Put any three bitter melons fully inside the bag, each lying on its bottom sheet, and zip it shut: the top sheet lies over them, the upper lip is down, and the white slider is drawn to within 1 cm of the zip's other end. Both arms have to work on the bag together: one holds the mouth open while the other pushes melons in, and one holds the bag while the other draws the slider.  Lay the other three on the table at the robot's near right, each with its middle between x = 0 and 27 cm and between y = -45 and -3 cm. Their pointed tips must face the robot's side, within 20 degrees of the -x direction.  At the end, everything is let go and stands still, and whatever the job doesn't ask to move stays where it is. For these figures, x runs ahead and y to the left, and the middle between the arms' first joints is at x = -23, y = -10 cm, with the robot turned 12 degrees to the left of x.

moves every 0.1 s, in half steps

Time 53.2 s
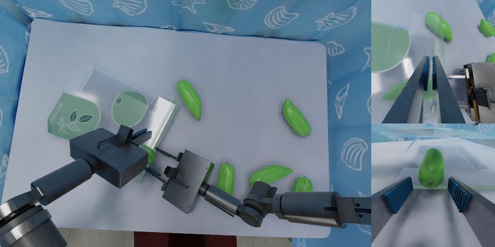C582 R481655240419541541545500589058e583576225 L480637259549578540585468457005e408614189

R520504487512500526500
R511504492506500513467
R503504496502500502467
R502498502500500500490
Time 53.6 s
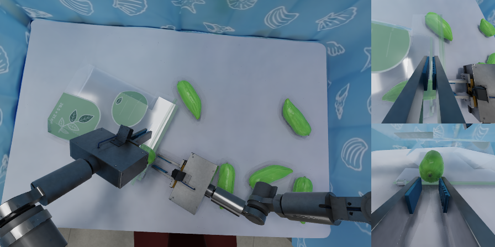C582 R483655239416532543545500589027e587583223 L480637259549578540585468457005e408614189

R500500500
hold
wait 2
R491500507
R478500511
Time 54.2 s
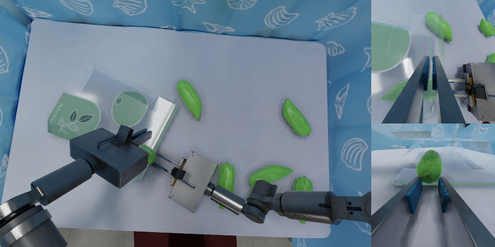C582 R482656240416532543546500589026e586582223 L480637259549578540585468457005e408614189

R474500510
R476500511
R476500511
R474500510
